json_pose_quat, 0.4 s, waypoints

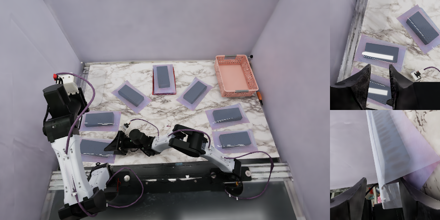R 142 309 42, 9 98 -20, -2 -20 -98, 53. L 260 371 313, 83 16 -54, 20 -98 1, 29. Camera -148 45 959, 49 -3 -87, -4 -100 1
{"right": {"position": [0.142, 0.309, 0.042], "rotation": [0.632, -0.773, 0.038, -0.030], "gripper": 0.053}, "left": {"position": [0.260, 0.371, 0.313], "rotation": [0.041, -0.871, -0.090, -0.480], "gripper": 0.029}}

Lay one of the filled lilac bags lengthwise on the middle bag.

{"right": {"position": [0.143, 0.308, 0.043], "rotation": [0.633, -0.772, 0.037, -0.032], "gripper": 0.052}, "left": {"position": [0.285, 0.364, 0.369], "rotation": [0.052, -0.805, -0.075, -0.587], "gripper": 0.030}}
